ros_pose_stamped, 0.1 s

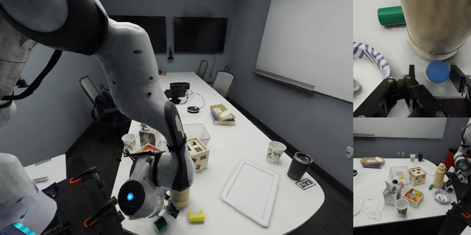R 386 -189 48, 48 19 -86, 22 -97 -10, 54. Camera 158 -478 657, 61 64 -46, 72 -69 0
pose: {position: {x: 0.3863, y: -0.1893, z: 0.0480}, orientation: {x: -0.959, y: -0.094, z: -0.255, w: 0.076}}
gripper: {position: 0.0540}

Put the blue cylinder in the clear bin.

pose: {position: {x: 0.3878, y: -0.1940, z: 0.0388}, orientation: {x: -0.959, y: -0.096, z: -0.258, w: 0.070}}
gripper: {position: 0.0532}
